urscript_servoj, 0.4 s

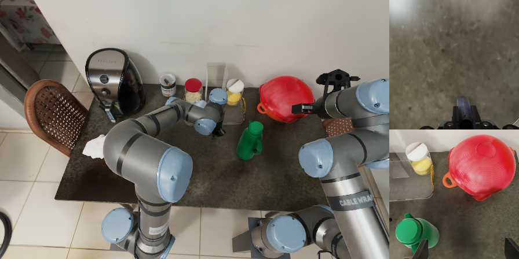R joints -72 -53 -112 -77 82 15, 375 -360 427, 50 1 -87, 1 -100 0, 88. L joints -114 -112 -104 -54 90 -161, 477 -52 67, 1 0 -100, 68 73 0, 18. Camera -88 18 1035, 52 3 -85, 5 -100 0
servoj([-1.2584, -0.9256, -1.9504, -1.3394, 1.4236, 0.2670]) # right
rq_move(0) # right
servoj([-1.9816, -1.9530, -1.8098, -0.9440, 1.5683, -2.8062]) # left
rq_move(203) # left

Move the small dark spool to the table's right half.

servoj([-1.9811, -1.9812, -1.8320, -0.8953, 1.5683, -2.8061]) # left
rq_move(254) # left
